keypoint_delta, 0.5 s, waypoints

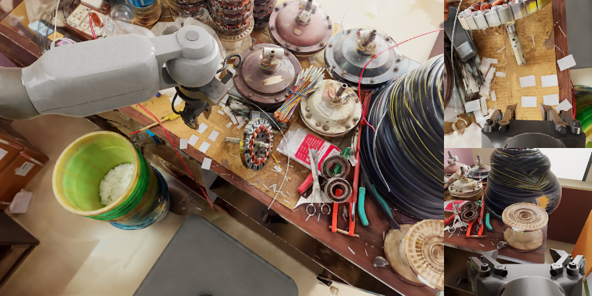R 366 577 -198, 28 58 77, 95 -4 -32, 89. L -71 696 305, 0 100 0, -62 0 -78, 40. Camera 737, -2 95 32, 100 2 0

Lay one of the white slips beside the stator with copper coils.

L496528502503500503497500497
